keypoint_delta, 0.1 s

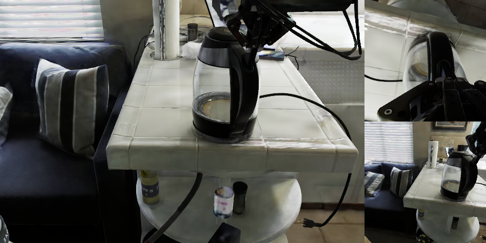R 127 208 615, -9 95 30, -98 -2 -22, 0. Camera 753, 0 49 87, 100 0 0

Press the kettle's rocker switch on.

R501475488503498506503499506
